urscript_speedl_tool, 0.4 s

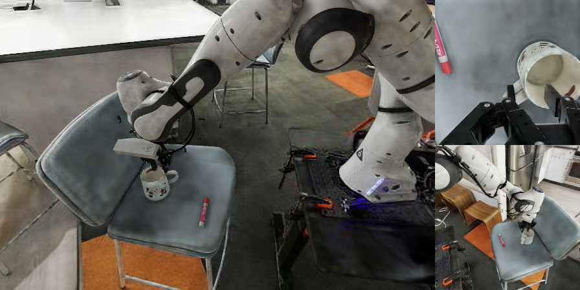R -180 611 543, 11 99 -3, -96 11 27, 41. Camera 750, 3 67 74, 100 -4 0

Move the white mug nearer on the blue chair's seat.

speedl(in_tool([0.001, -0.001, 0.004, 0.00, 0.00, 0.00]), a=5)
rq_move(134)
